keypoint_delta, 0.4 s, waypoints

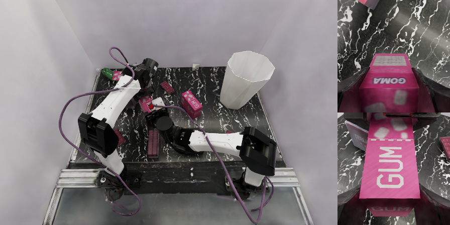R -94 638 389, -48 13 87, 88 0 48, 54. L -149 639 487, -29 82 49, 87 2 49, 54. Camera 850, -2 86 51, 100 2 0

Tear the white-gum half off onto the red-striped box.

R524502460539507522469506482 L484493531477508467547511508
